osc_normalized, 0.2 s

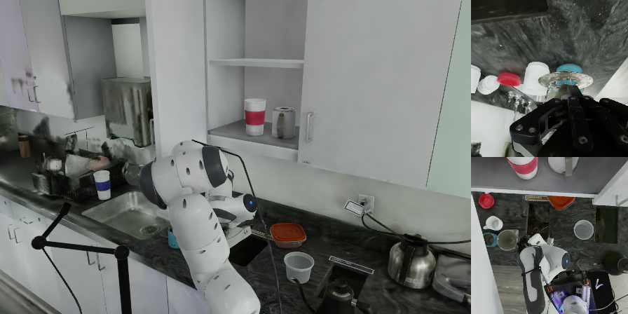R 462 242 136, 38 65 -66, -89 45 -7, 3. Camera -708 -267 887, 90 30 -31, 31 -95 0

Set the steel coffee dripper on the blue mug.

[0.073, 0.091, 0.056, -0.002, -0.003, 0.183, 1.00]
